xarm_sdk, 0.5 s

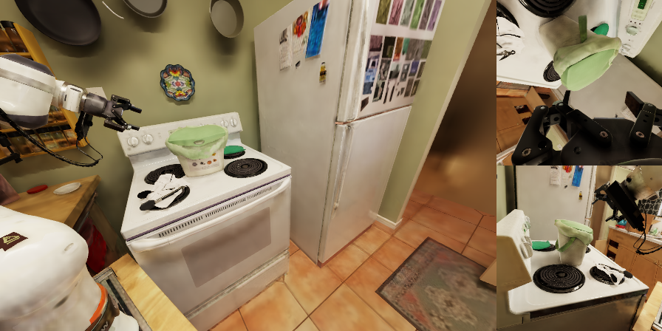R 393 363 319, 81 -25 -52, 57 51 65, 88. Camera 83 -403 392, 73 54 -43, 56 -82 -9
arm.set_servo_cartesian([393.4, 363.0, 319.3, 129.0, 33.6, 97.2])
arm.set_gripper_position(850)

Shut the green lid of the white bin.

finish()
